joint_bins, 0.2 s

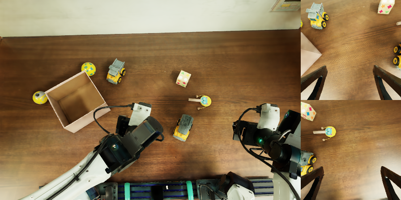R joints -27 46 46 -59 -10 -14, 201 -317 176, 52 -7 -85, -17 -99 -2, 95. L joints -54 69 48 -37 -28 -28, 239 64 151, 64 -7 -77, -23 -97 -10, 80. Camera 71 25 792, 36 -1 -93, -3 -100 0

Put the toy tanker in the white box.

124 151 151 106 140 120 255 123 161 163 105 141 121 215
